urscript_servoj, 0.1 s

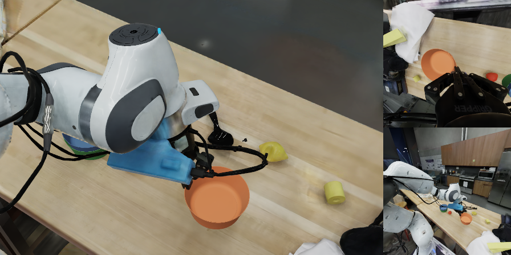R joints -17 -31 -6 -159 -20 133 -9, 326 -178 140, -1 -22 -98, 0 98 -22, 2. Camera -100 -360 897, 57 23 -79, 38 -93 0
servoj([-0.2962, -0.5365, -0.1054, -2.7838, -0.3433, 2.3156, -0.1630])
rq_move(249)

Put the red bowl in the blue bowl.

servoj([-0.2933, -0.5404, -0.1000, -2.7865, -0.3426, 2.3158, -0.1553])
rq_move(255)
